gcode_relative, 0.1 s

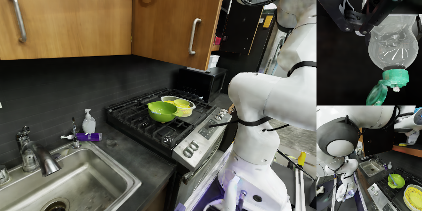R 705 -154 864, 90 42 -11, -42 91 4, 61. Camera 0 515 727, 56 -72 -41, -76 -64 9

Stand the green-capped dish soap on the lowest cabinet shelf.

G91 G1 X12.8 Y2.6 Z-1.8 A0.1 B0.0 C-0.3 S21.7
